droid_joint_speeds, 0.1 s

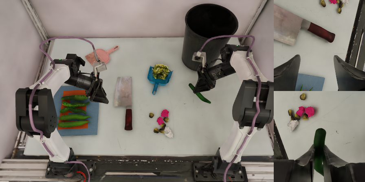R joints -5 109 89 -76 -49 -63, 325 -227 144, -1 76 -65, 82 -37 -44, 12. L joints -2 101 71 -60 56 51, 289 169 132, -1 -84 -54, -81 -31 50, 59. Camera -174 6 968, 51 3 -86, 2 -100 -2

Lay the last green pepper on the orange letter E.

[0.11, -0.16, -0.33, 0.61, -0.40, 0.69, 1.00, -0.21, -0.24, -0.48, 1.39, 0.23, -1.34, 0.28]
